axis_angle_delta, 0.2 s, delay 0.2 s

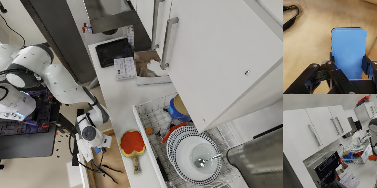R 467 -250 -92, -2 2 -100, -51 86 3, 47. Camera 706 -511 1120, 4 45 -89, 100 -8 0

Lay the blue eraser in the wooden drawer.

position: 1.3 -1.3 -4.1; rotation: -0.75 -0.66 0.02 1.6; gripper: 0.7
